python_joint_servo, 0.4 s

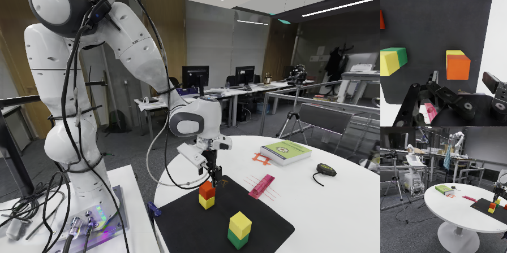R joints -3 2 -18 -149 2 151 -27, 407 -159 128, -1 0 -100, -7 100 0, 86. Camera 113 -578 575, 43 82 -37, 88 -48 -3
arm.servo_j([-0.054, 0.035, -0.311, -2.608, 0.032, 2.640, -0.471])
arm.gripper.move(0.086)

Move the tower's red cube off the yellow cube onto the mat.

arm.servo_j([-0.071, 0.204, -0.265, -2.583, 0.175, 2.776, -0.576])
arm.gripper.move(0.083)
